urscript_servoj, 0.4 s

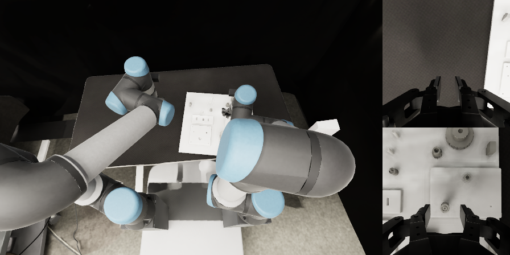R joints -194 -91 142 -157 -88 -6, 421 -212 87, 26 -3 -97, -14 -99 0, 45. L joints -209 -97 125 -122 -88 -23, 429 179 181, 9 -1 -100, -9 -100 0, 23. Camera -96 3 949, 47 0 -88, -4 -100 -2
servoj([-3.3867, -1.5814, 2.4825, -2.7317, -1.5445, -0.1089]) # right
rq_move(121) # right
servoj([-3.6402, -1.6971, 2.1865, -2.1340, -1.5325, -0.4091]) # left
rq_move(187) # left

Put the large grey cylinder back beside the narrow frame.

servoj([-3.3286, -1.6234, 2.4956, -2.5790, -1.5568, -0.0521]) # right
rq_move(119) # right
